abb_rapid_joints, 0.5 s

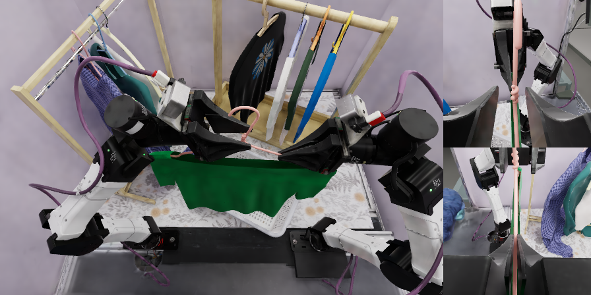R joints 35 56 101 -40 -52 4, 68 -86 539, 4 100 4, 100 -4 0, 4. L joints -55 68 101 -12 39 -13, 74 -1 594, -9 -96 28, -100 9 -2, 35. Camera -177 31 961, 52 2 -85, 2 -100 -1
T_ROB_R: MoveAbsJ [35.4,56.0,100.6,-40.0,-51.7,4.3], vmax, fine, tool0;
T_ROB_R: g_MoveTo 4.3;
T_ROB_L: MoveAbsJ [-55.0,68.3,100.9,-11.7,38.9,-12.9], vmax, fine, tool0;
T_ROB_L: g_MoveTo 34.6;

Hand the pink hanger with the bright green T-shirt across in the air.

T_ROB_R: MoveAbsJ [35.4,55.7,100.7,-39.9,-51.7,4.4], vmax, fine, tool0;
T_ROB_R: g_MoveTo 0.0;
T_ROB_L: MoveAbsJ [-55.0,67.9,100.7,-11.4,38.7,-12.8], vmax, fine, tool0;
T_ROB_L: g_MoveTo 34.3;
